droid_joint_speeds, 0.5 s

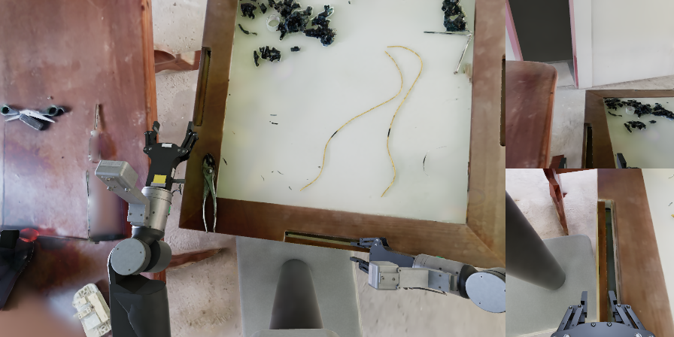R joints -49 51 1 -119 -1 3 46, 162 -158 19, 12 66 -74, 98 -18 0, 27. L joints 22 9 0 -120 -7 23 -6, 465 215 184, 95 -14 -28, -14 -99 0, 70. Camera 299 -23 723, 12 14 -98, -8 -99 -15

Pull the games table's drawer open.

[-0.04, -0.01, 0.01, -0.02, -0.01, 0.00, -0.03, 0.94, 0.00, 0.00, 0.00, 0.00, 0.00, 0.00, 0.00, 0.00]
